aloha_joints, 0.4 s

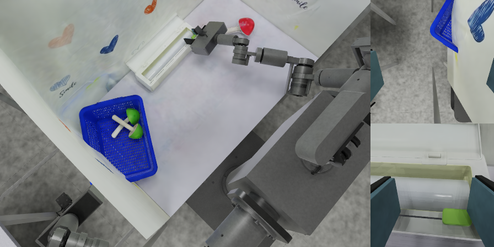R joints 127 -91 51 58 -8 -40 -142, 622 -264 96, 80 16 -58, 17 -99 -3, 52. L joints -12 40 -38 -112 -100 122 -63, 341 473 430, 30 -1 -95, -1 -100 1, 82. Camera 142 271 1234, 18 -19 -96, -72 -69 0
[-0.204, 0.692, -0.671, -1.960, -1.751, 2.127, -1.102, 1.00, 2.213, -1.597, 0.894, 1.019, -0.133, -0.705, -2.477, 0.63]

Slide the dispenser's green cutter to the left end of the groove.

[-0.204, 0.692, -0.671, -1.960, -1.751, 2.127, -1.102, 1.00, 2.224, -1.677, 0.855, 0.968, -0.170, -0.695, -2.463, 0.47]
